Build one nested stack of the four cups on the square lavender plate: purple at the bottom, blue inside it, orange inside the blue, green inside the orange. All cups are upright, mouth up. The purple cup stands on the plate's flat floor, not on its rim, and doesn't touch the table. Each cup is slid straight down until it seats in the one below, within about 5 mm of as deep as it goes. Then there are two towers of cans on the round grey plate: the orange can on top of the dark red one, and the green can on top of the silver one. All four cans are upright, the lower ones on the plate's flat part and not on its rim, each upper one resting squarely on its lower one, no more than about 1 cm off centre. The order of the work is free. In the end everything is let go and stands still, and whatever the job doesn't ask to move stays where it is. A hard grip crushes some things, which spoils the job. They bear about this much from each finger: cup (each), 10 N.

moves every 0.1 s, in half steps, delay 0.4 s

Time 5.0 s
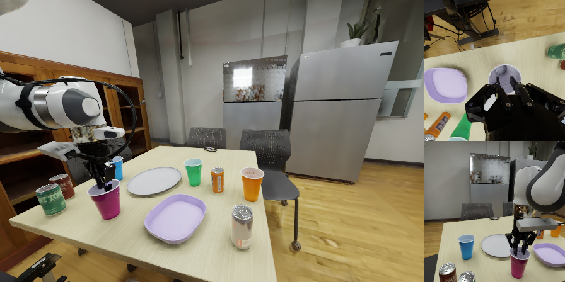C515 R408568357500600500409500541039e425415285

R500514503
R500516500
R499516498
R500514497
R500500500
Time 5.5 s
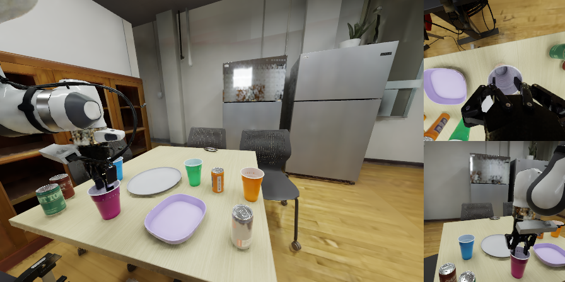C515 R408570357500600500409500541054e425416286

hold
hold
hold
R502502499
R500506497
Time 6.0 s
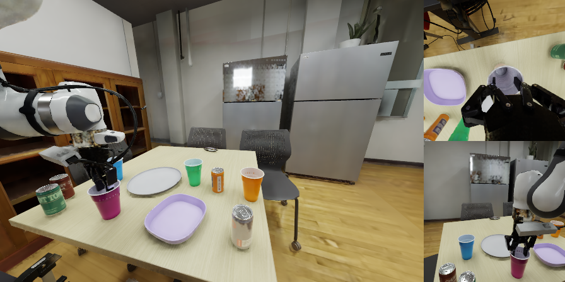C515 R407571357500600500409500541054e425416287

R500508497
R502510496
R502510496
R502510496
R502510496
R502510496
R502510496
R500508497
R500500500
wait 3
R503474500
R506450498
R534426495
R563404488
R586406482
R600420474
R594438466
R590456461
R592464462
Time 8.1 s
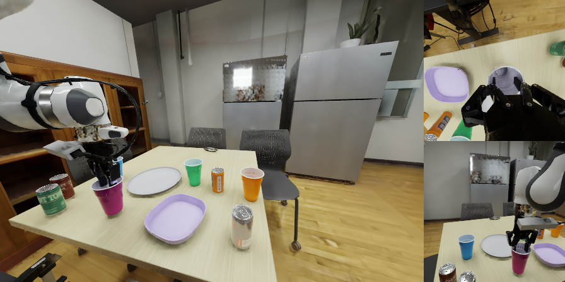C515 R412566358500600500409500542054e426415284

R588470465
R591472465
R592474467
R588476468
R589476469
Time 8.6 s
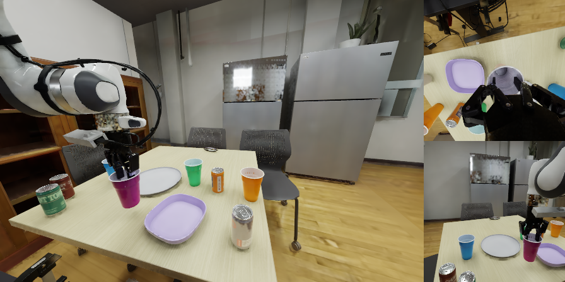C515 R430559356500600500409500542054e429411275

R589478469
R583478471
R584482473
R582488477
R576492481
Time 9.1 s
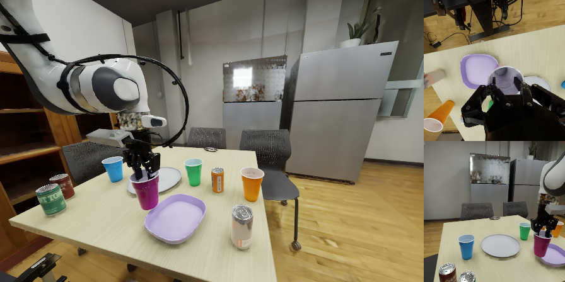C515 R448559353501600500409501542054e433410274

R556492488
R536508496
R520518500
R512524503
R512524506
